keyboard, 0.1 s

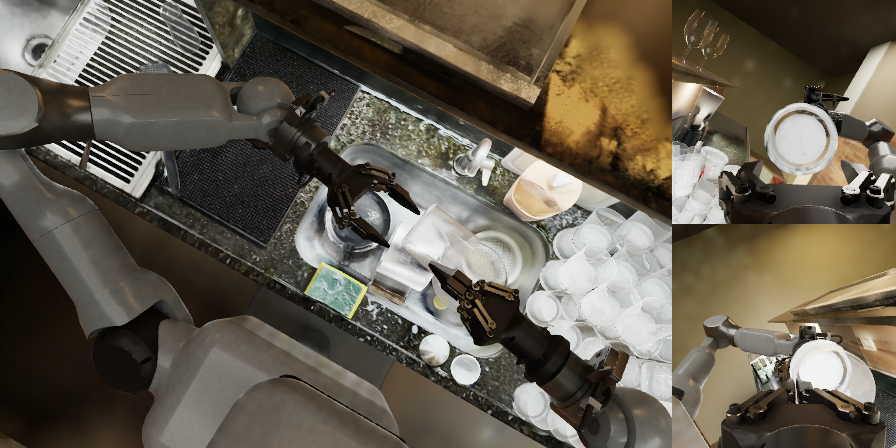R 135 636 43, -76 9 65, 62 42 66, 5. L 98 678 104, 75 -9 -65, -60 -50 -62, 88. Camera 1103, 0 99 16, 100 0 0

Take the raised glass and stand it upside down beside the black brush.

R> x5 L> d8 r5 s3
